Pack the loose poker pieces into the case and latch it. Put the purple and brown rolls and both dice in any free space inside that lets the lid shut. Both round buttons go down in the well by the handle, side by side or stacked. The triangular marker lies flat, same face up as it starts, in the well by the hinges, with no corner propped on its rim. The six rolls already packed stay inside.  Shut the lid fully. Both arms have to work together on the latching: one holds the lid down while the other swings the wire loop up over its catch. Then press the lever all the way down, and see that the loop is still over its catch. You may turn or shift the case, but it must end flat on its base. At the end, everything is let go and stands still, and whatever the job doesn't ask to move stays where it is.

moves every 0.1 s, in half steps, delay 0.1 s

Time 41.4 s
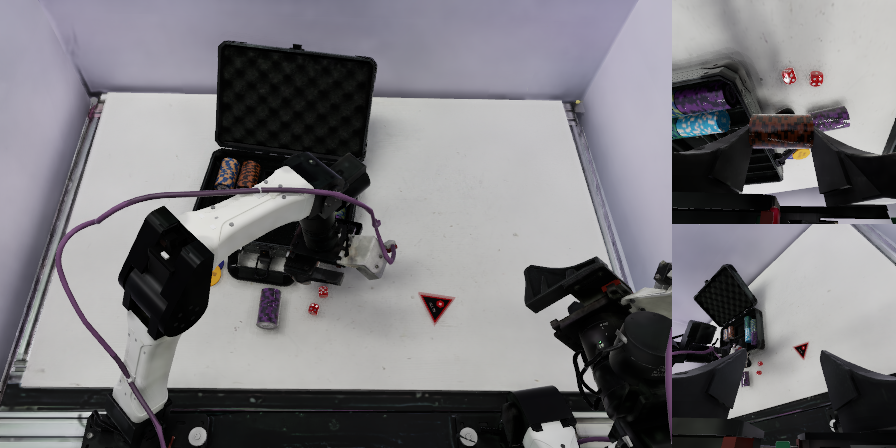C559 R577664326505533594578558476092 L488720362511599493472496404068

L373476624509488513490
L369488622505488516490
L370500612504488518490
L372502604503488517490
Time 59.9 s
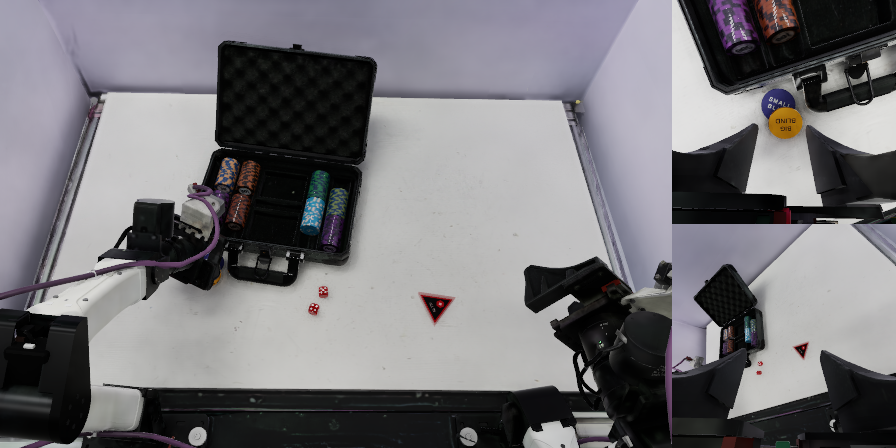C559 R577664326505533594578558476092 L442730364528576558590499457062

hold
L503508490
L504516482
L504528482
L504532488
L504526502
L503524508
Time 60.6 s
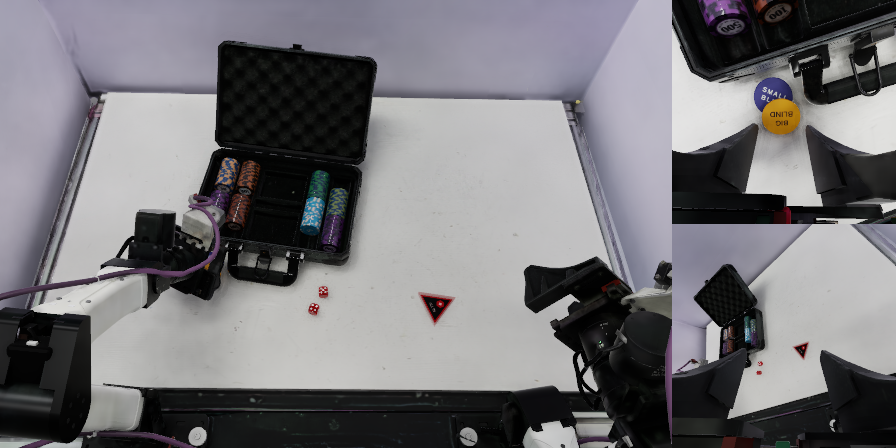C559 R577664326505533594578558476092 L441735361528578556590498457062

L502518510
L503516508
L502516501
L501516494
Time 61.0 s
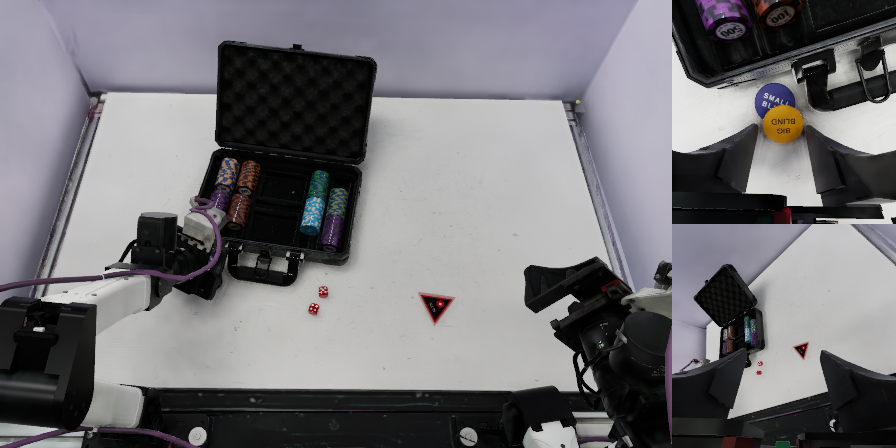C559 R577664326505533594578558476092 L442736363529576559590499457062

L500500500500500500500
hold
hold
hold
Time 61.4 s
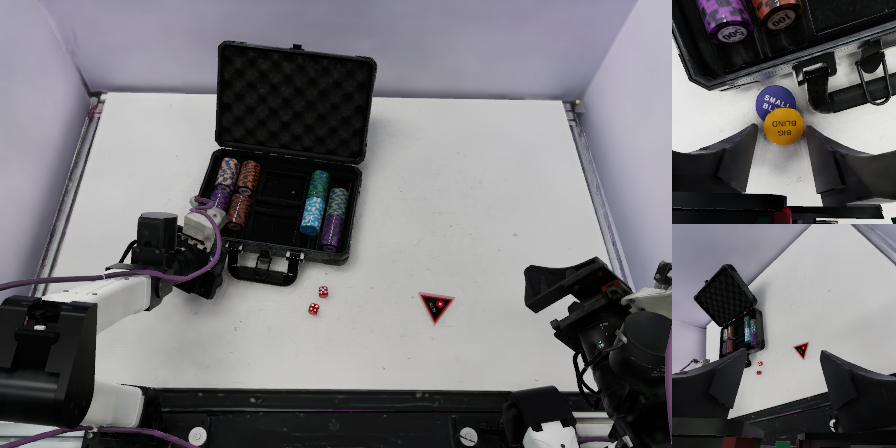C559 R577664326505533594578558476092 L442736363529575559590499457062

L501502498
L504506497495500502500
L504508497495502502500
L505510498492502503500
L503510499492502503500
L503510499492500503500
L501510494492500503500
L502510492492500503500
L502510492492500503500
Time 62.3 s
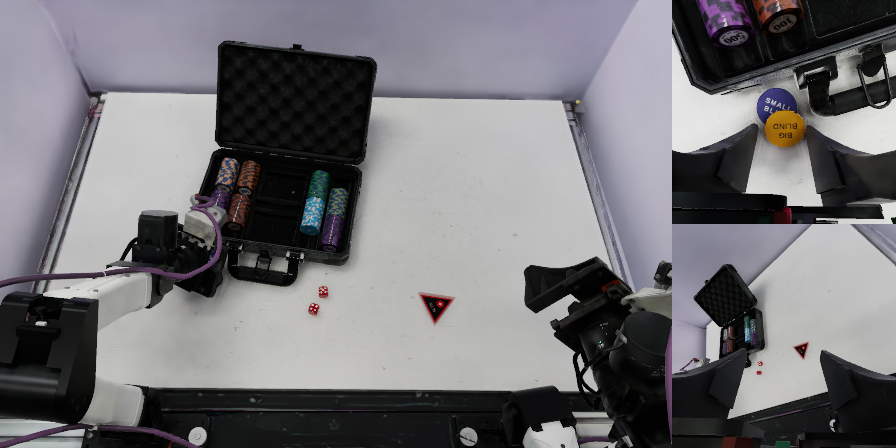C559 R577664326505533594578558476092 L442736364529575559590499457062

L502510492492500503500
L500510491494500504500
L500510491494500504500
L500510491494500504500
L500510491495500502500
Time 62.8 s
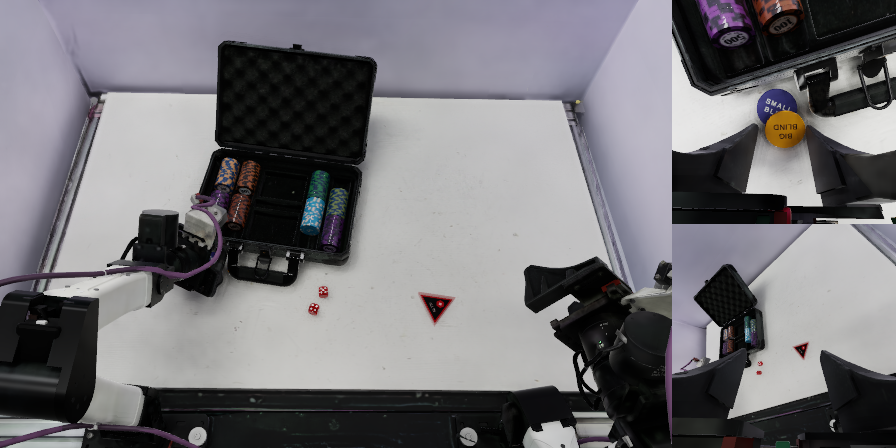C559 R577664326505533594578558476092 L442736364528576559590500457062

L500510491495500502460
L500510491495500502460
L503510490493502501460
L501510489493502501460
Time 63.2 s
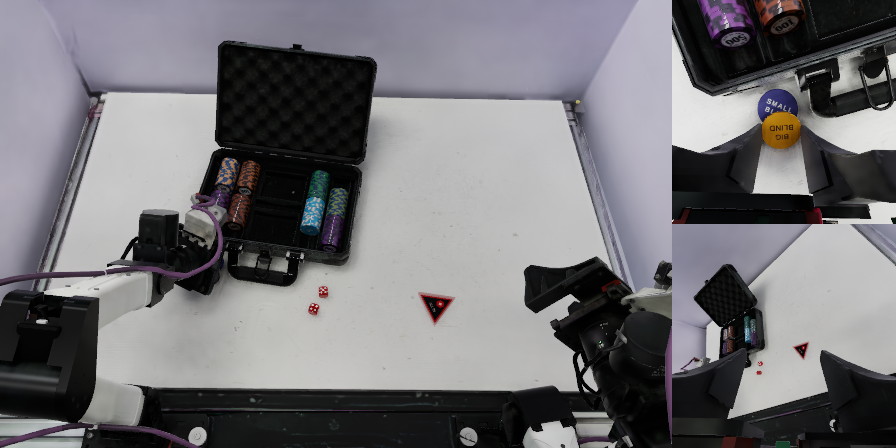C559 R577664326505533594578558476092 L442736365528576559591500458048

L501510489493502501460
L501510489495502502460
L502496487495502502490
L501482489495502502490
L508442493493500501490
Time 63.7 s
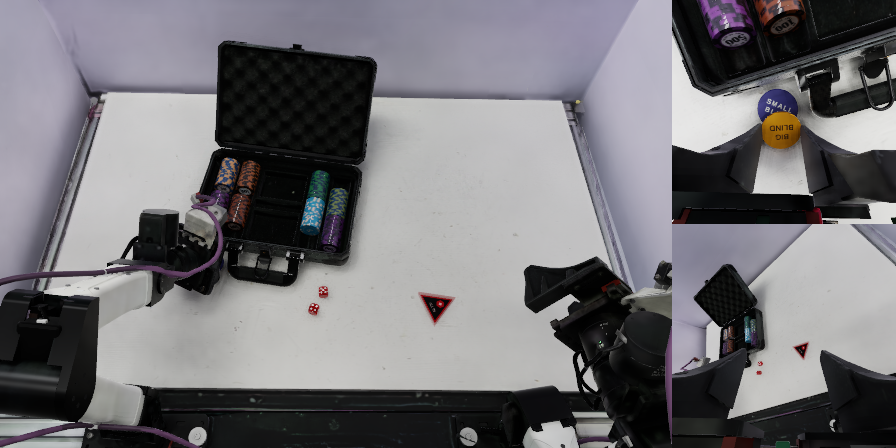C559 R577664326505533594578558476092 L442737364528576558591499458048

L512402499495498502490
L542372537495488502490
L568362570496478504490
L597406591486466506490
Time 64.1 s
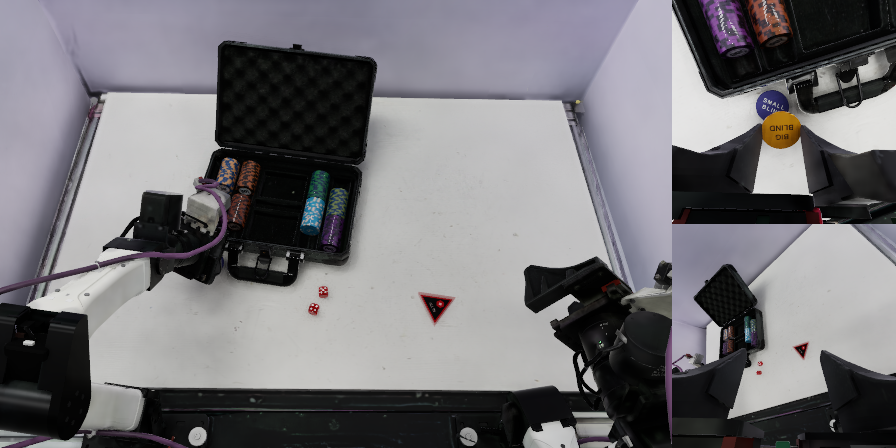C559 R577664326505533594578558476092 L446724367528579555591498458048

L605456593476456508490
L593514587472450511490
L581540583476448512490
L549556563487456509490
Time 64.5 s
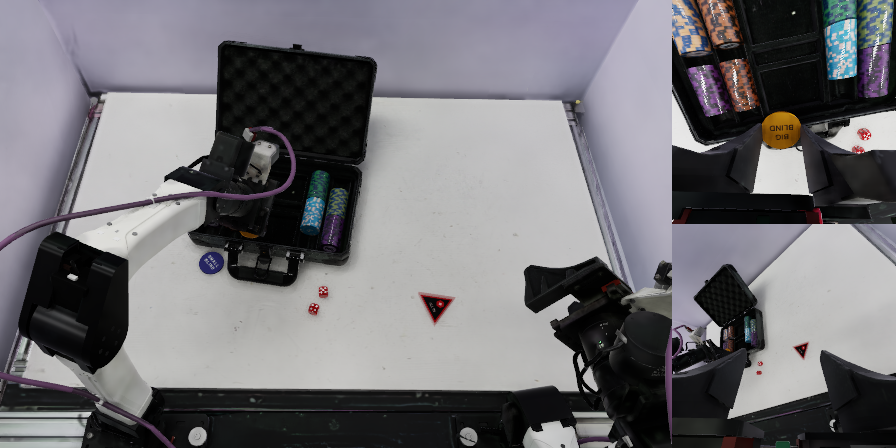C559 R577664326505533594578558476092 L468721383517587546596496472048

L527564545496466507490
L504550524504476504490
L498532526511486501490
L500514527516492499490
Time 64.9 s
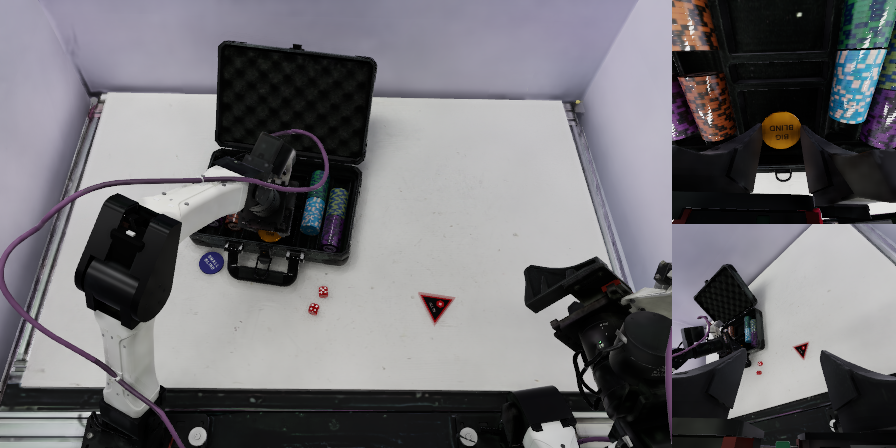C559 R577664326505533594578558476092 L471732386508591540599498484048

L502510523516496499490
L498508517513496502490
L497504514510496503490
L498498513508498502490
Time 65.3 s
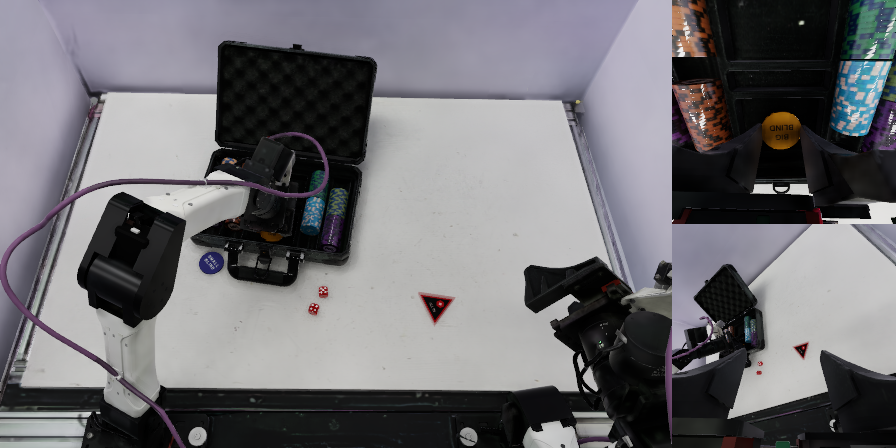C559 R577664326505533594578558476092 L471735387508590543599498486048

L498494513508498502490
L498492513508498502490
L498492513508498502490
L498492513508498502490
L499494511508498502490
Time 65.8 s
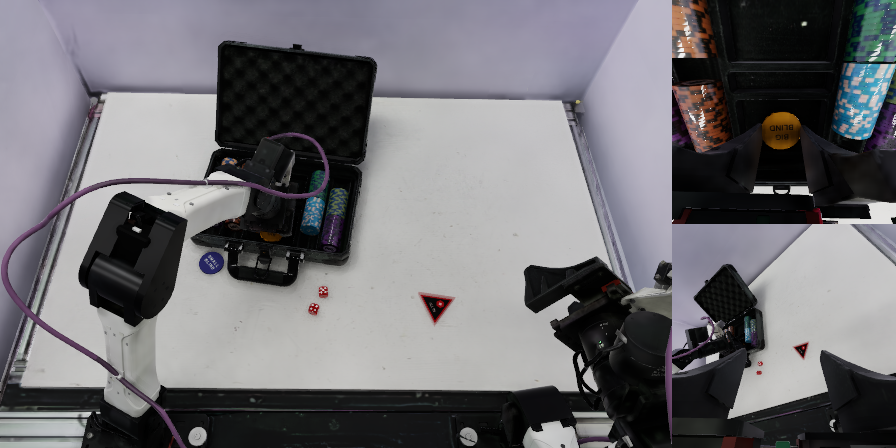C559 R577664326505533594578558476092 L471735388507590544599498486048

L499494506
L501496503
L502494501
L501492503
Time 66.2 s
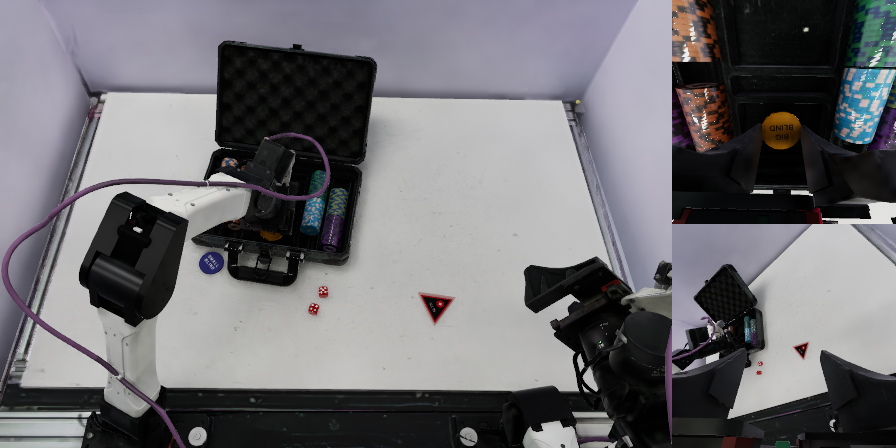C559 R577664326505533594578558476092 L471735389506589546599500487048

L500494500
L500494500
L500494500
L500494500
L500494500
L500494500
L500494500
L500494500
L500494500
L500496500
hold
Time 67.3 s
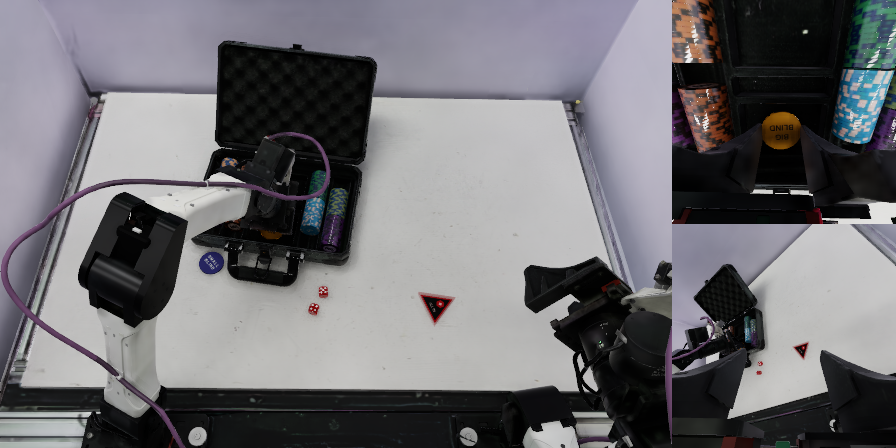C559 R577664326505533594578558476092 L471734389506588546599500487048

hold
hold
hold
L501502498498502499514
L501502498498502499511
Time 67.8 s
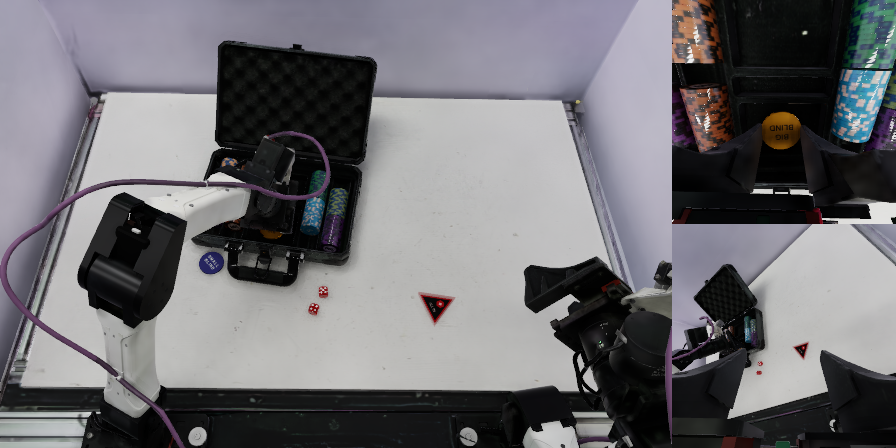C559 R577664326505533594578558476092 L471734389506588547599500487048

L501502498498502499510
hold
hold
hold
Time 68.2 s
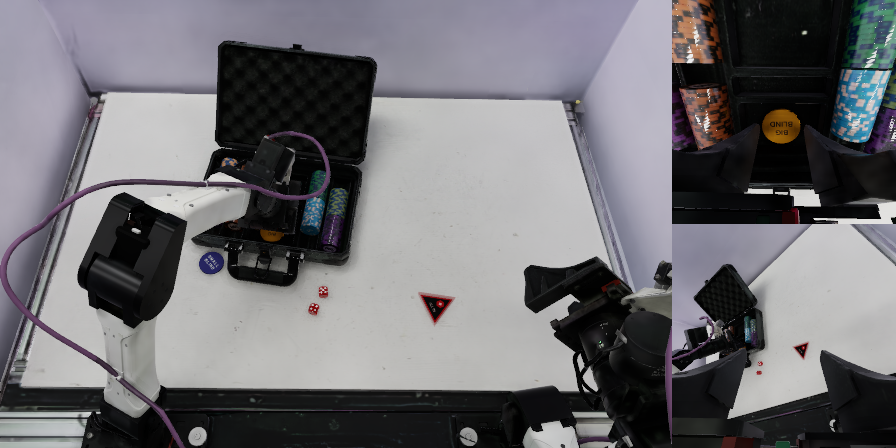C559 R577664326505533594578558476092 L471734389507588546599499487058

L500490500
L500478500
L495444497500502500500
L493410496504506500500
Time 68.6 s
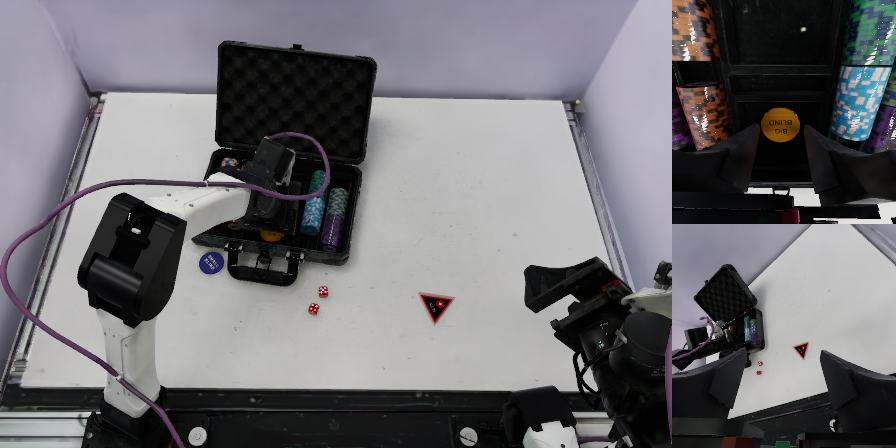C559 R577664326505533594578558476092 L470734387507589544599499487058

L467384486517524493500
L441374470528542489500
L403412444536562487500
L385456431540576487500
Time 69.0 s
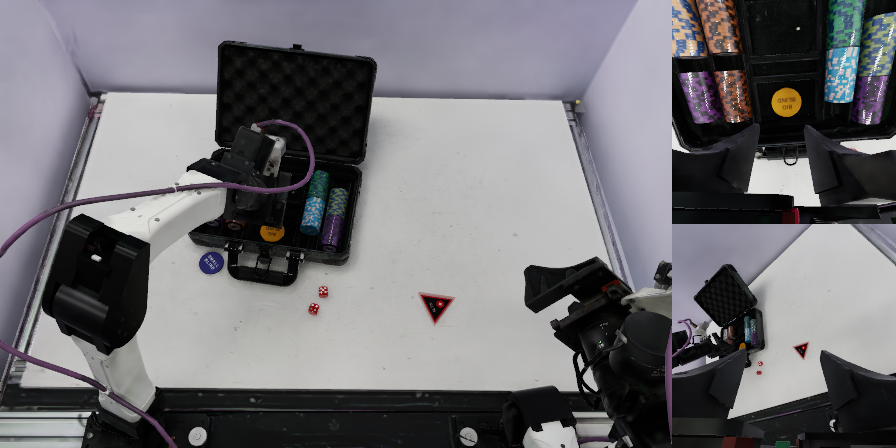C559 R577664326505533594578558476092 L465718384515585551597496477058

L399492438541582485500
L421498452543586486500
L456508476540578487500
L479518485537568489500
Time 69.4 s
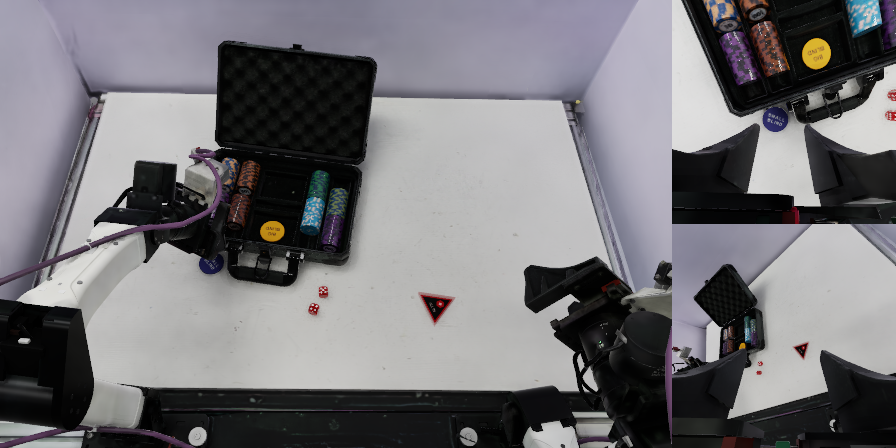C559 R577664326505533594578558476092 L443717370539574556585495448058

L502524496527550491500
L513526502519536494500
L516512513514524494500
L513508513511516496500
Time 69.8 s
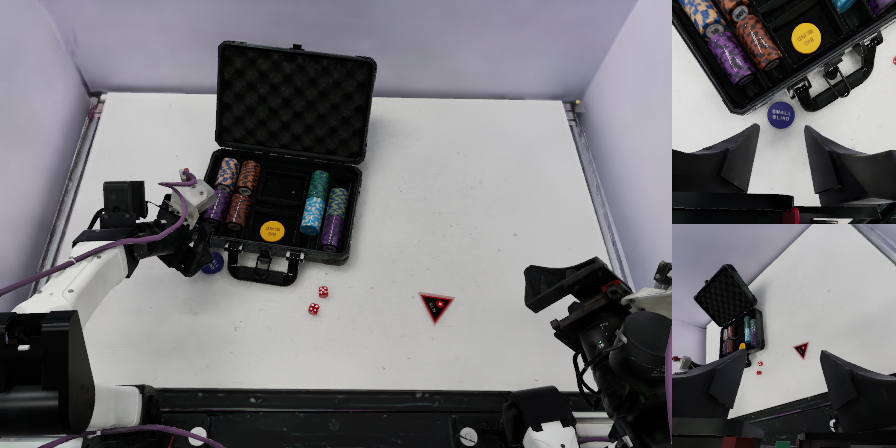C559 R577664326505533594578558476092 L443719368550567554574498433058

L508508511504510496500
L505510507502506496500
L504510504500506496500
L504512504499506497500
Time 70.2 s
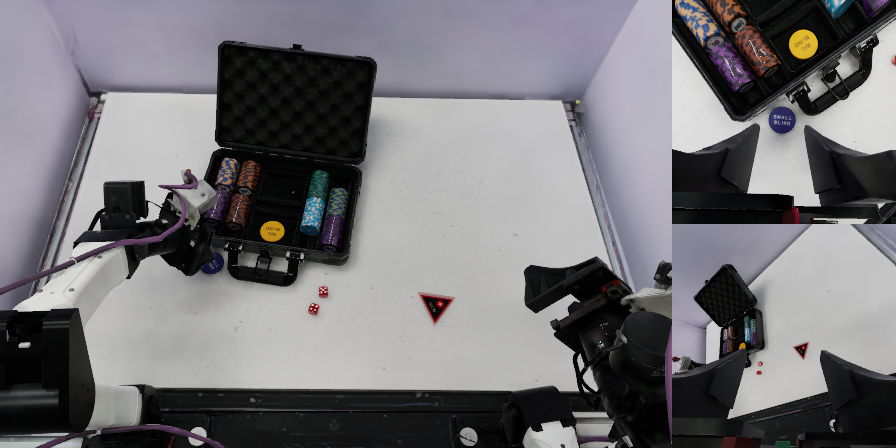C559 R577664326505533594578558476092 L443719369552566555573500431058

L504512502
L502506501
hold
hold
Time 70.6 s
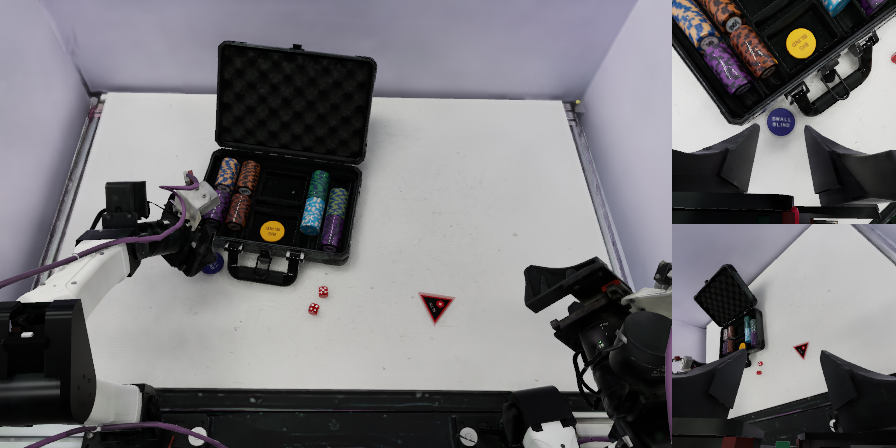C559 R577664326505533594578558476092 L444721369554565553571499430058

hold
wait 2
L497512501500494500500
L495524502500490500500
L495540502500488500500
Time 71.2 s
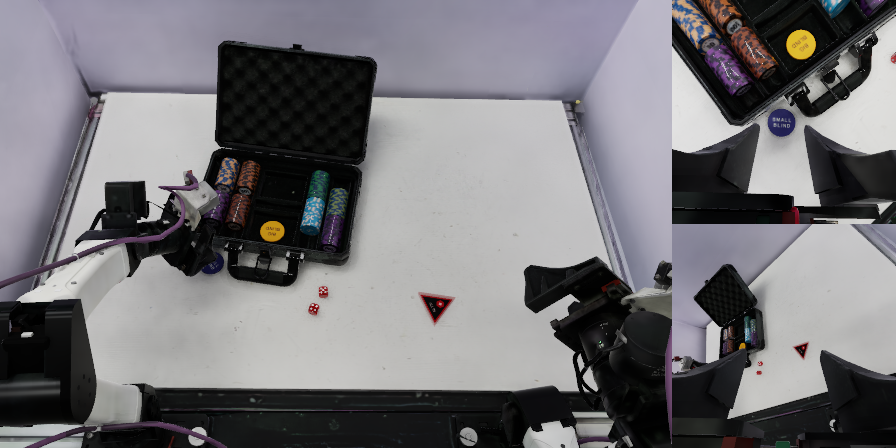C559 R577664326505533594578558476092 L444721369554565554571499430058

L494550504498488499500
L492552507499488502500
L493548510501490503500
L492540512503490504500
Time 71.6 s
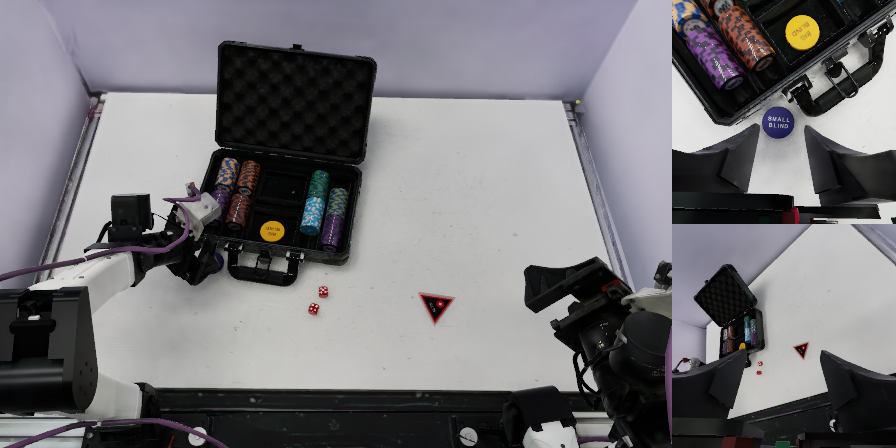C559 R577664326505533594578558476092 L444730368554565554573497431058

L494532513504492502500
L495524511504492502500
L496518509502494501500
L495516506501494503500
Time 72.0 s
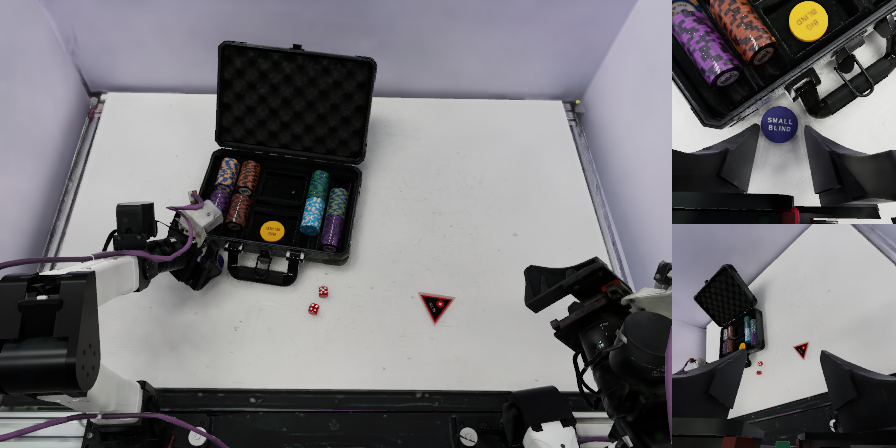C559 R577664326505533594578558476092 L444734369553565555573498432058

L495516506499494502500
L495516502499494502500
L496516500499494502500
L496510500499494502500
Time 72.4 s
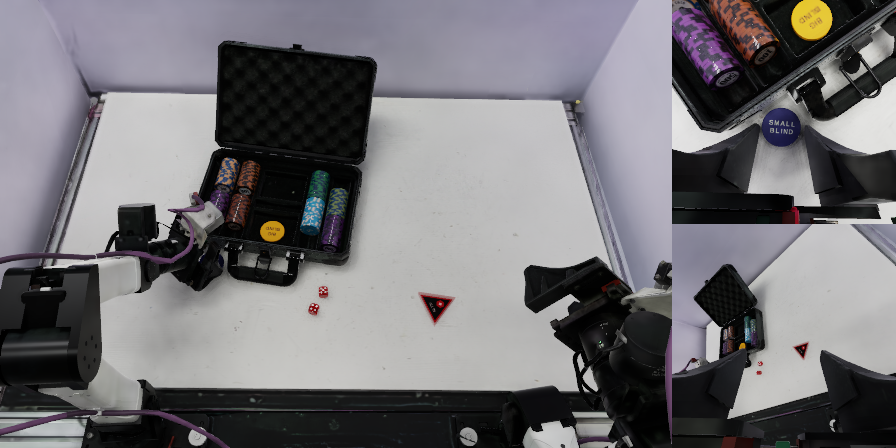C559 R577664326505533594578558476092 L443736369553564556573499432058

L496508500497494501500
L496508500496494503500
L496508498496494503500
L495508497495494502500
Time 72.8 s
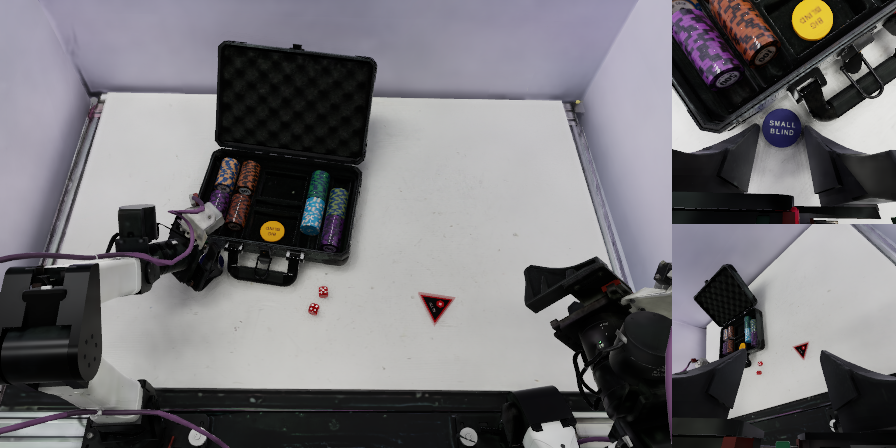C559 R577664326505533594578558476092 L443736370553564556573500432058

L496508498495494502500
L496508498495494502500
L497508496
L496508496
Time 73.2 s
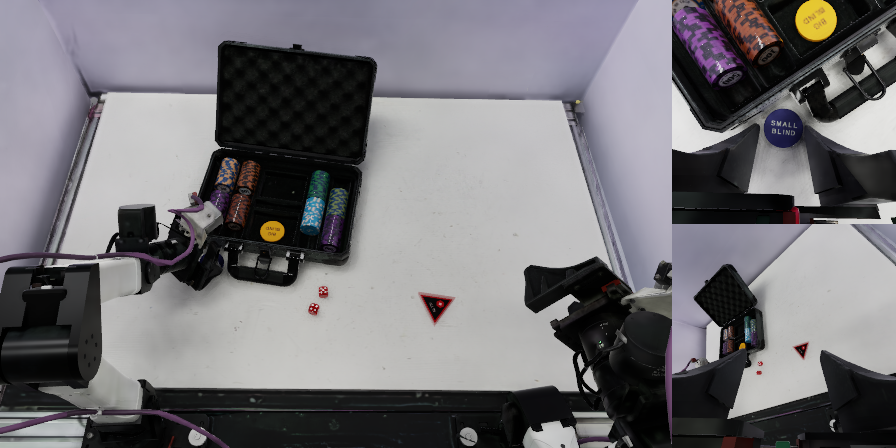C559 R577664326505533594578558476092 L443736370552564557574499433058

L496508494
L498506495
L498506495
L498506495497500501460
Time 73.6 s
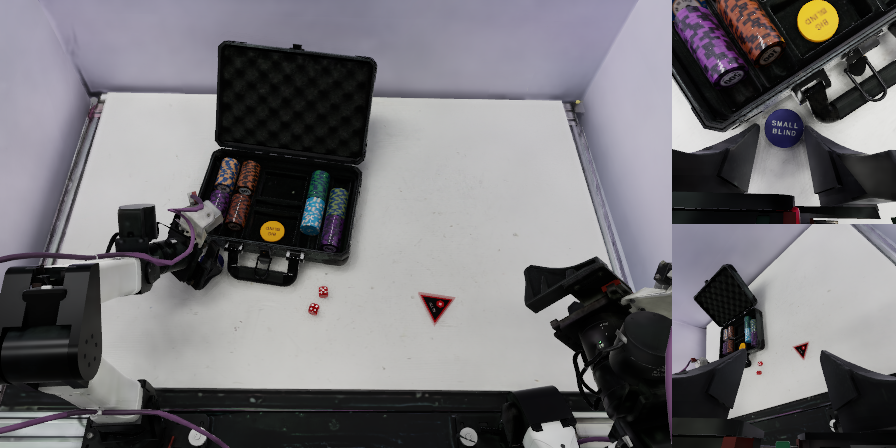C559 R577664326505533594578558476092 L443736370552564557575499434058

L498506495497500501460
L502506492496502500460
L502506492496502500460
L502506492496502498460
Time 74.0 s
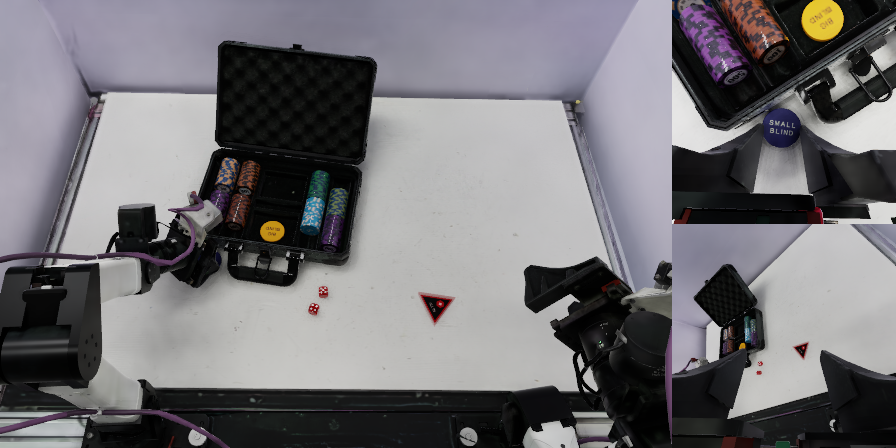C559 R577664326505533594578558476092 L442736371550564558576500435048

L502494487
L500482487
L499448484
L498414481
L504364493
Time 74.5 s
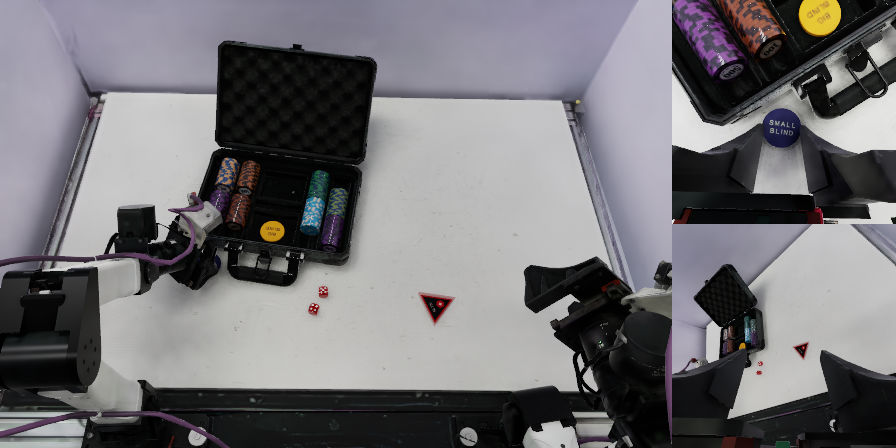C559 R577664326505533594578558476092 L442735367549568555576497435048

L509324513507502499490
L538322535504494500490
L568342543495486502490
L607398554485474504490
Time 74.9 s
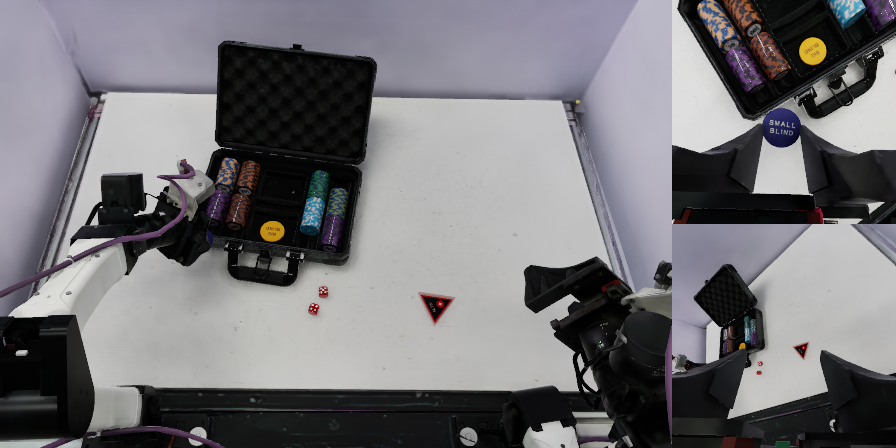C559 R577664326505533594578558476092 L443713372547566558577501437048

L622440570479462505490
L613500577479452507490
L603532581481448506490
L567562567491454504490
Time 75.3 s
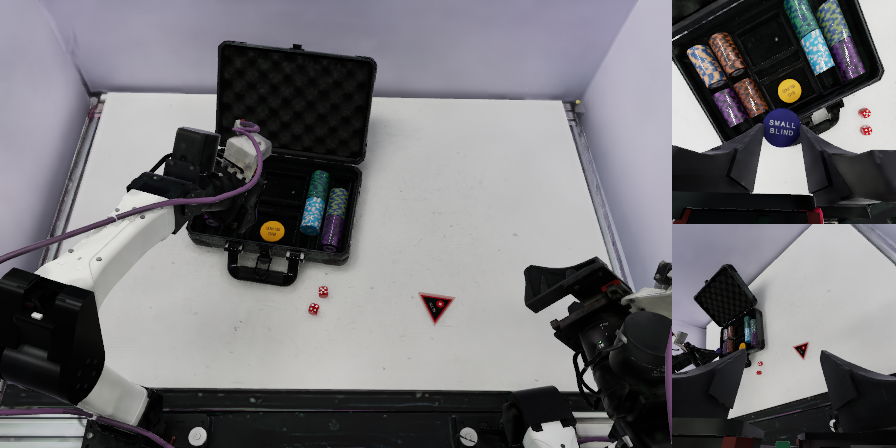C559 R577664326505533594578558476092 L464708381537576554583499445048

L542576555502464501490
L521568544512476495490
L513558540518486491490
L515538537519494489490
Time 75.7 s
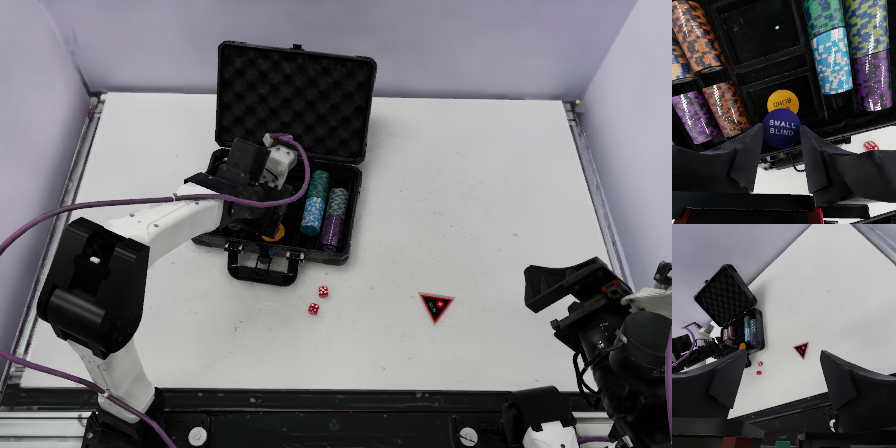C559 R577664326505533594578558476092 L469728384522584551592500461048

L520518537521498488490
L523496538521500488490
L518496527516502490490
L517494520511504492490
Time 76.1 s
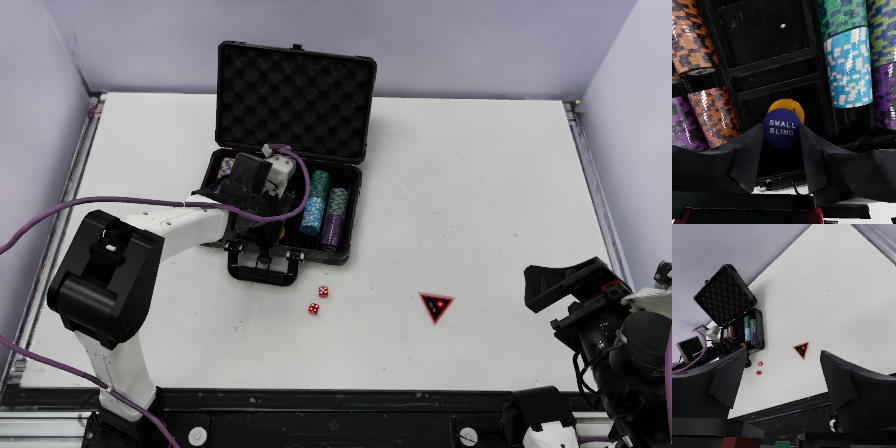C559 R577664326505533594578558476092 L469732387522580555593500463048

L515492514508504493490
L513492511507504495490
L513492509507504495490
L512492508505504494490
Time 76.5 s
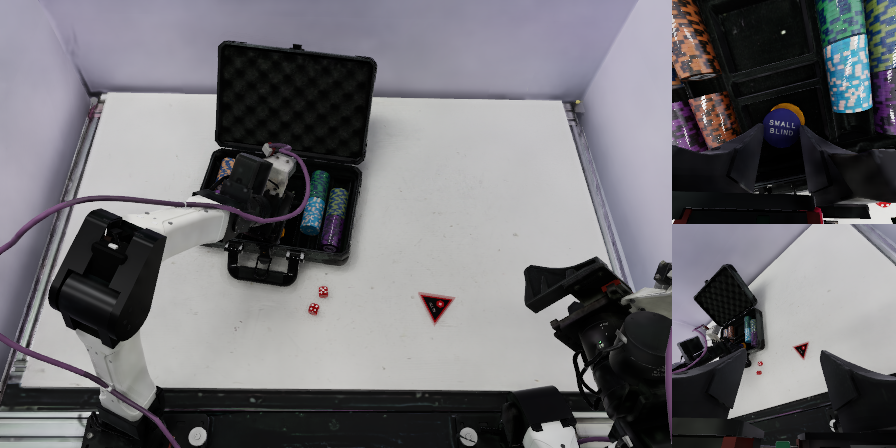C559 R577664326505533594578558476092 L470732388523579556593500463048

L512492508505504494490
L512492508504504496490
L510492507504504496490
L508492506504504497490
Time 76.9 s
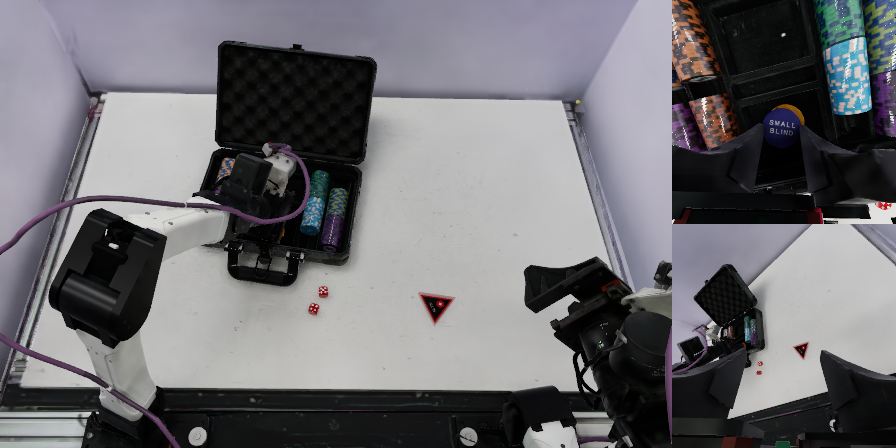C559 R577664326505533594578558476092 L470732388523579557593500463048

L507492504
L505492503
L505494503
L504494502
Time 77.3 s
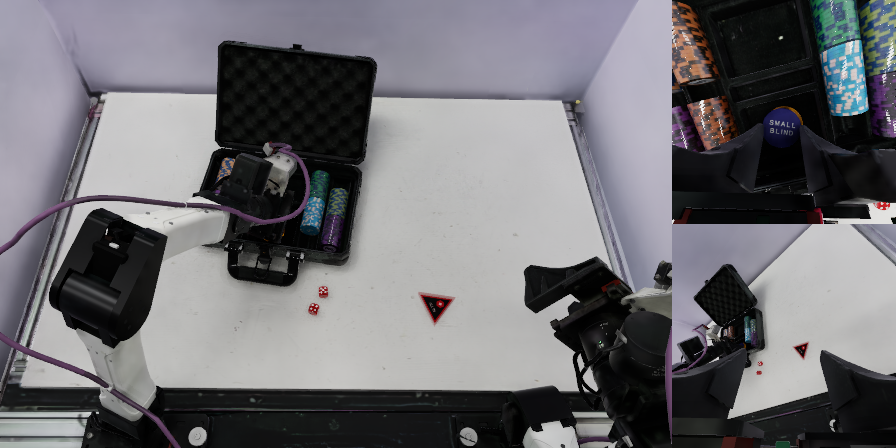C559 R577664326505533594578558476092 L471732389524578557592499462048

L501494503
L502494501
L501494503
L501496503
L501496503
L501496503
L501496503
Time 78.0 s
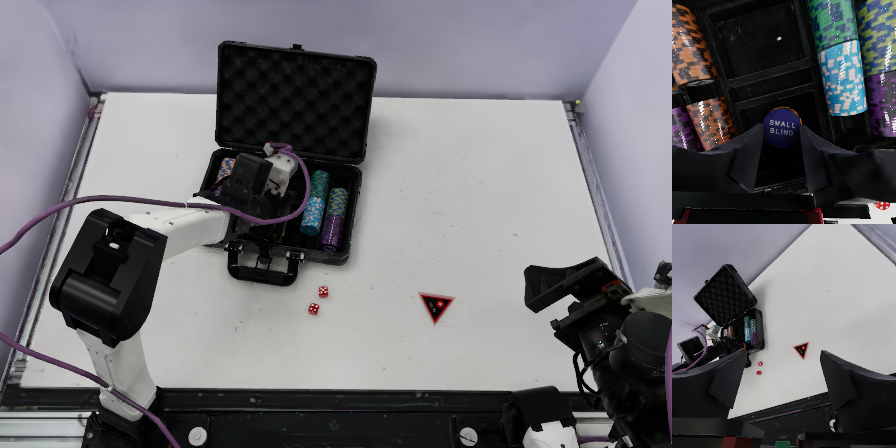C559 R577664326505533594578558476092 L471732389525578557592499461048

L501496503
L501496503
L499496502
L499496502
L499496502
R495508511497496496491 L499496502501498498514
R490516520493492492491 L501496503501498498510
R476540548482480482493 L499482502501498498510
R461564577473470473500 L499468502
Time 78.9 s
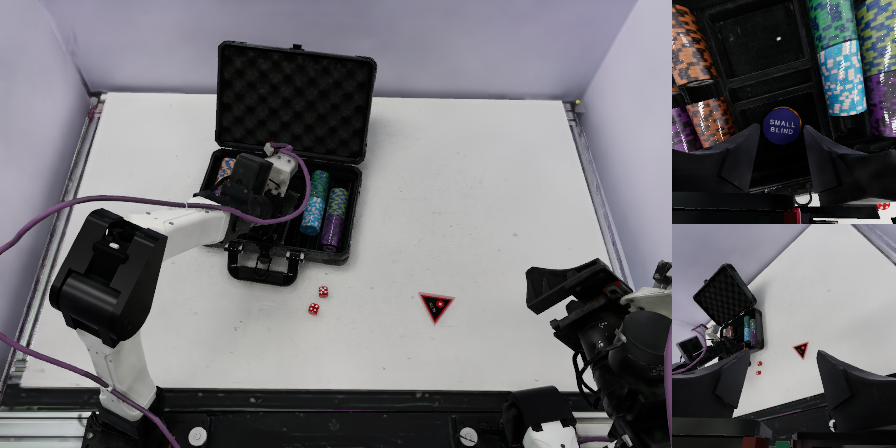C559 R577665326505534594579557475083 L471732389525578557592499461058

R445596600463456461500 L487430500
R436610609462448456500 L471394499500496500500
R431622597464440455500 L427386495500490500500
R431626588468436457500 L383402488496486500500
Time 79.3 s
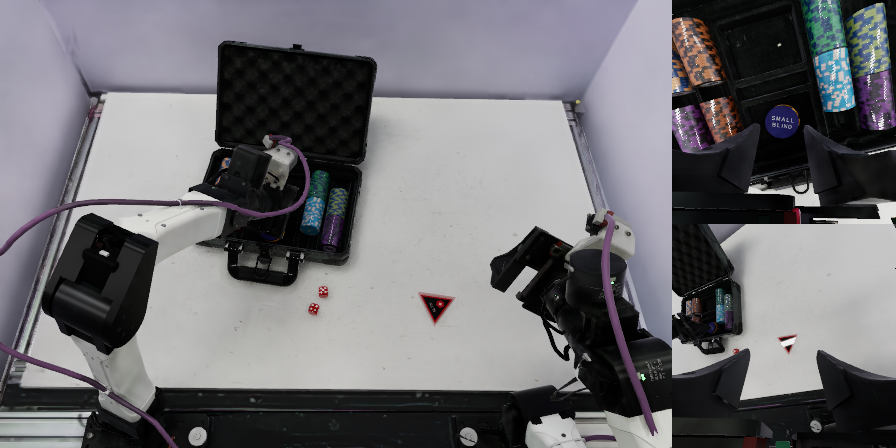C559 R571681340496555583591537480083 L471724389525577559592499461058

R435634568471434459500 L336444474489480504500
R436638553474430462500 L318474465482480504500
R441640533477430466500 L324486459482484504500
R448640519478432469500 L329490452480488504500
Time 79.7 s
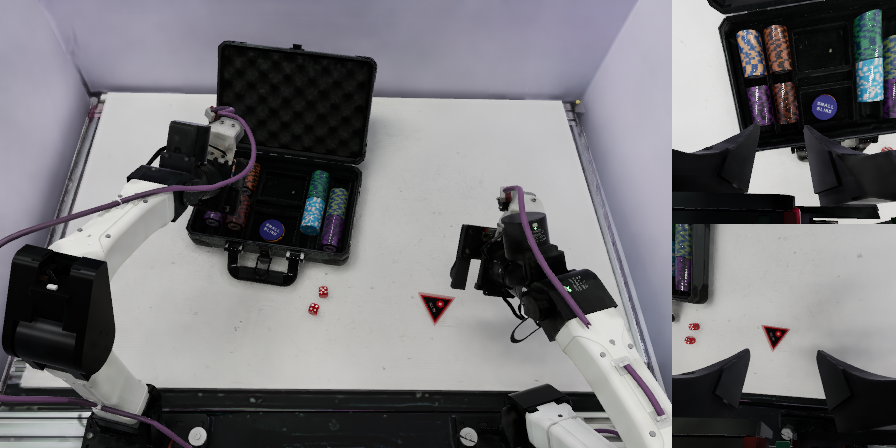C559 R561709350487577562599512506083 L443710390516576563597500475058

R458620508483440476500 L334488452481488502500
R464598504489448481500 L337482454484490501500
R473566504495460488500 L344472462487490498500
R479544503499470493500 L351468468489492499500
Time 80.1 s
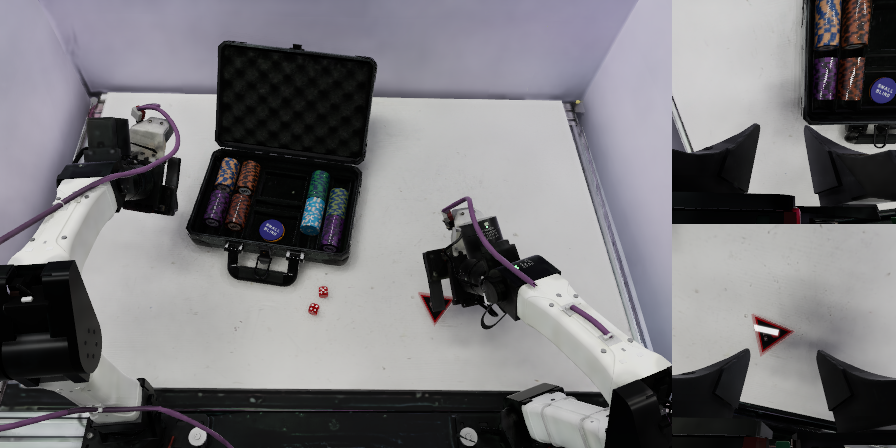C559 R557727350483586547596502530083 L414708385508580560599501487058

R483522503501480498500 L378476472490494497500
R487510498502486501500 L400492472487498496500
R491506496500490500500 L437510473484502492500
R493508492499492502500 L461512476486502493500
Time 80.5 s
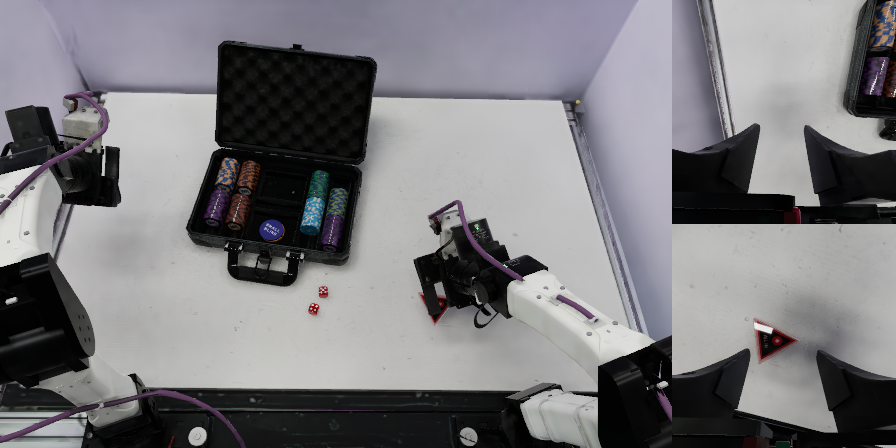C559 R555729351482586547594501535083 L396702383502579561600503493058

R494508490497494501500 L485512481488504492500
R494508490497494501500 L498510486490504493500
R496506491 L501510489493502492500
R496506494 L501512489493502492500
